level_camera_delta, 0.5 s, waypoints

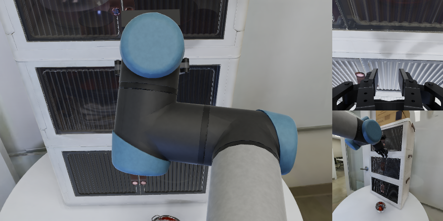R -30 412 567, -5 67 74, 100 1 6, 29. Camera 947, 0 67 74, 100 1 0

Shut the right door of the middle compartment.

R495426425500500500555
